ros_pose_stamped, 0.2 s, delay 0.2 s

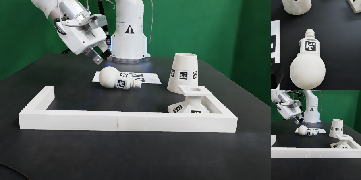R 415 -93 94, 15 68 -72, 97 -22 -1, 79. Camera 1092 -71 212, -95 9 -30, 8 100 5
pose: {position: {x: 0.4147, y: -0.0928, z: 0.0936}, orientation: {x: -0.726, y: -0.577, z: -0.290, w: 0.237}}
gripper: {position: 0.0792}

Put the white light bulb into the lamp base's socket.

pose: {position: {x: 0.3932, y: -0.1030, z: 0.1030}, orientation: {x: -0.723, y: -0.576, z: -0.299, w: 0.239}}
gripper: {position: 0.0798}
